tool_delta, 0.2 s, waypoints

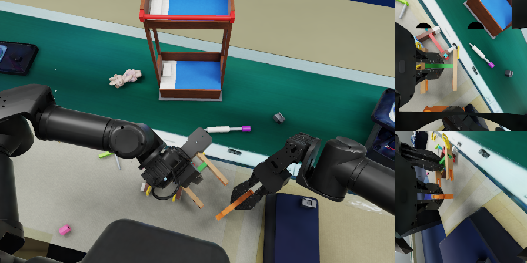R 115 783 113, -53 76 -37, 59 1 -81, 14. L -11 809 204, 19 97 17, 67 0 -74, 14. Camera 881, 0 92 39, 100 0 0

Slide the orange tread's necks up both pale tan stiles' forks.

R499491531491492492486 L500501500499500500486
